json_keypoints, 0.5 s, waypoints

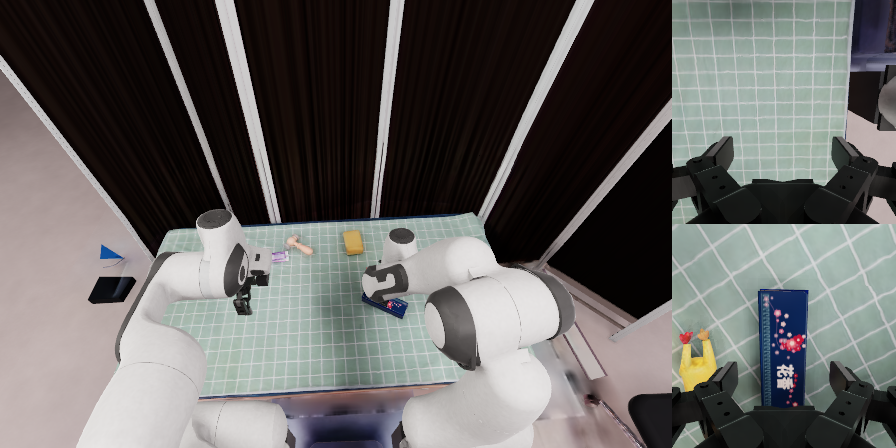R 433 -173 93, 0 0 -100, -88 48 0, 80. L 323 250 302, -2 -1 -100, -100 -1 2, 85. Camera -116 9 1125, 65 0 -76, -2 -100 -2
{"right": {"points": [433.7, -172.9, 213.0, 477.0, -197.5, 92.9, 389.5, -149.2, 93.1]}, "left": {"points": [325.2, 251.4, 422.1, 270.4, 249.2, 303.1, 375.4, 250.5, 301.1]}}

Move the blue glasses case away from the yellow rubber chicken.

{"right": {"points": [437.5, -166.2, 146.1, 481.0, -191.2, 26.2, 393.5, -142.7, 26.1]}}
